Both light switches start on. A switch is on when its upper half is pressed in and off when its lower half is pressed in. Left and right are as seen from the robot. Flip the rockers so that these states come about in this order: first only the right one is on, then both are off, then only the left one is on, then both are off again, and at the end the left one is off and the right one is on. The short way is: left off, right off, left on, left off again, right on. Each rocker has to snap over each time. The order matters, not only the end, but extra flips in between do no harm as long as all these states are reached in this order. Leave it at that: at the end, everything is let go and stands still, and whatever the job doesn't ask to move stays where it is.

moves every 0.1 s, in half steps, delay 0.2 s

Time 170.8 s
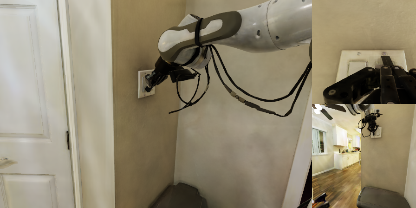C516 R491544463452577542435501424000e586496336

R490498500
R490498500
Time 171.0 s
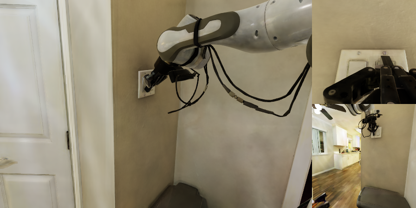C516 R491544463452577541435501424000e586497336

R490498500
R490498500
R490498500
R514500487
R537500474
R560500492
R580500512
R575500525
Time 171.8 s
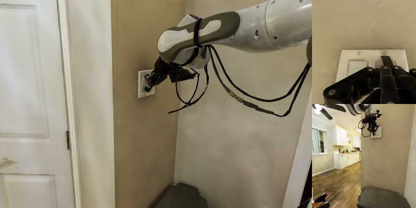C516 R492544463452577542435501424000e586496336

R558504531
R526506519
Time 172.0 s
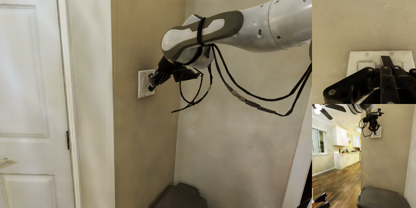C516 R498543466452577543434501425000e587496336

R501506512
R488506509
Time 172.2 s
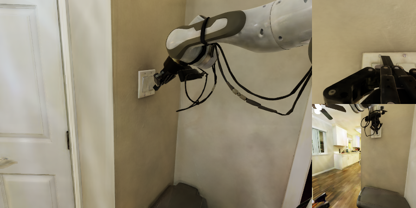C516 R501543469452576543434501425000e587496337

R484504510
R483504508
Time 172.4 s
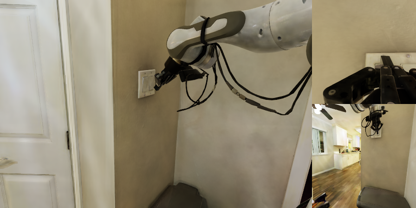C516 R500543470452576543434501425000e587497337

R481502506
R480502504
